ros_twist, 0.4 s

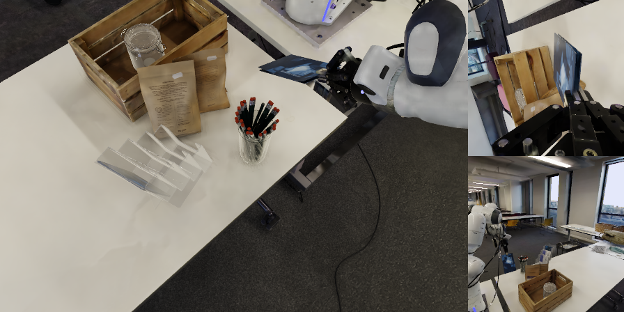R 318 281 227, -7 -80 -60, 19 58 -79, 1. Camera 789 527 827, -31 -34 -89, -74 67 1

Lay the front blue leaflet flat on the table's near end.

twist: {linear: {x: -0.027, y: 0.011, z: -0.118}, angular: {x: -0.19, y: 0.15, z: 0.17}}
gripper: {position: 0.000}
